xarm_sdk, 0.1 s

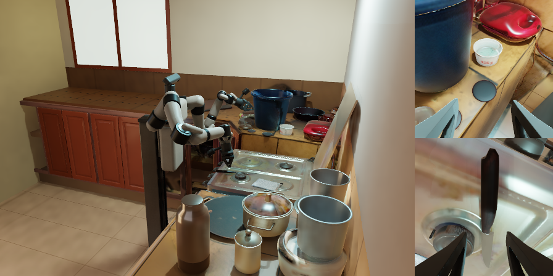R 383 -46 58, 15 2 -99, -29 96 -2, 40. L 443 468 263, 80 43 -41, 48 -88 0, 53. Base. Camera 662 -1640 807, -23 91 -34, 97 25 0
right.set_servo_cartesian([383.4, -45.6, 58.0, -178.8, 8.7, -162.9])
right.set_gripper_position(377)
left.set_servo_cartesian([442.7, 467.6, 263.1, -179.4, -65.7, 27.8])
left.set_gripper_position(504)
base.move(0.0, 0.0, 0.0)

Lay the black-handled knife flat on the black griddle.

right.set_servo_cartesian([384.9, -46.2, 49.7, -178.5, 8.8, -163.5])
right.set_gripper_position(380)
left.set_servo_cartesian([442.8, 467.5, 263.1, -179.4, -65.7, 27.8])
left.set_gripper_position(512)
base.move(-0.1, 0.1, 0.0)
